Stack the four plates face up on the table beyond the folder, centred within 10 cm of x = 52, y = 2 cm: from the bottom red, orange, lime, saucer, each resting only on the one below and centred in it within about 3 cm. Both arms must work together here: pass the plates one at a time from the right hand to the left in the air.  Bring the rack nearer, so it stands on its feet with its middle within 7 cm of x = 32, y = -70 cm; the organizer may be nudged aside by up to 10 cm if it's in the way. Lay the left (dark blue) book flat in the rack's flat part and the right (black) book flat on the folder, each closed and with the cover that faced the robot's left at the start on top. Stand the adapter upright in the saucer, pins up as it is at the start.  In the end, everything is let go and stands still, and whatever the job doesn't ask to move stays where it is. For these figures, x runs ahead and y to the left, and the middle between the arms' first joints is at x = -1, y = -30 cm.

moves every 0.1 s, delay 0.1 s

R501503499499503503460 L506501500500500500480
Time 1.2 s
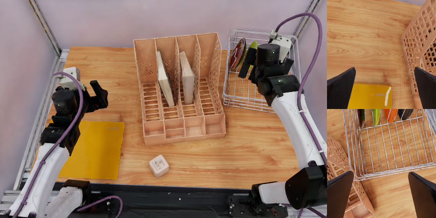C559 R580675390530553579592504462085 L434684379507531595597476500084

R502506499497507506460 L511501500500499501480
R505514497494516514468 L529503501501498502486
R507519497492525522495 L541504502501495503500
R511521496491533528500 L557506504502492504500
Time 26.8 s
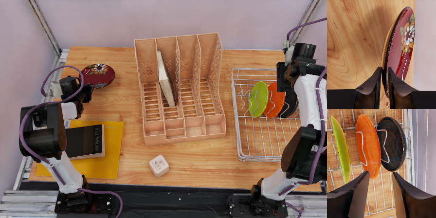C559 R610695387527579555596477485037 L415725415487555583517419556006

L502501500
hold
hold
hold
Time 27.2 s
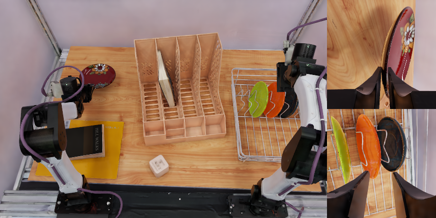C559 R610695387527579555596477485037 L416725415488555583517419556006

R501510502 L500505500
R502521504499501499500 L500510499502500500494
R506534506 L499519498503500500494
R509542509 L499527496504500500494
R510537511 L499534492504501500494
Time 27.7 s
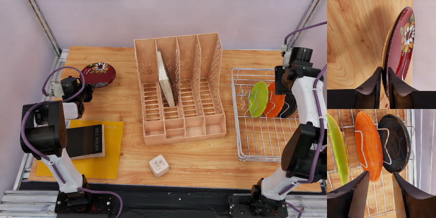C559 R610702387528580553596477485037 L416726416488552584517417554006

R512529512 L499536490504501500494
R510512511504500499500 L498527491504500500494
R507502510504500499500 L498516494505500500494
R503497507503499499500 L497505496505500500494
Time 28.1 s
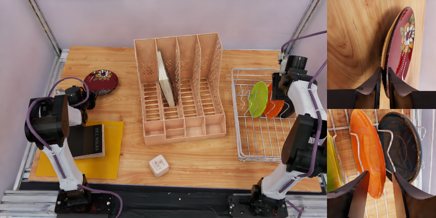C559 R613712389528581552596477484037 L417737415490551585518417552006

R501497504 L497501496504500500494
R501498502501499500463 L497500495501499500514
R500498501501499500463 L497502494499499500513
R500497501501499500476 L497505492498499500511
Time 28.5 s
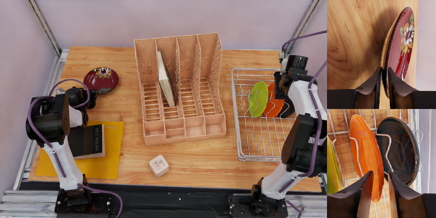C559 R614712390529579553596476483016 L417736416490546588518414547012

R498496500501499500494 L497508491496499500500
R498497500501499500494 L494504482496499500500
R498497501501499500494 L491501474496499500500
R499488501 L489491456496500500528
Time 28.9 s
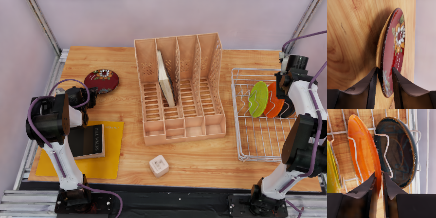C559 R614712390530579553595476483007 L417735416491545589518413546018

R500479501 L487481442496501500528
R502459501 L509468435496506501521
R505440501 L534465433494512501500
R506426500 L557473430490517501500
